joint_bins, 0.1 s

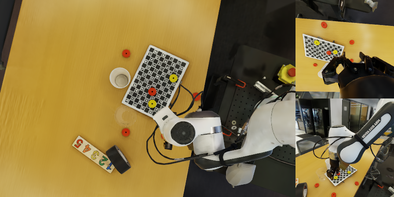R joints 7 -6 22 -148 2 146 15, 405 221 186, 7 2 -100, -21 98 1, 56. Camera 488 219 1473, 3 -7 -100, -94 -35 0

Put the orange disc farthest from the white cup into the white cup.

128 133 128 128 126 131 127 170
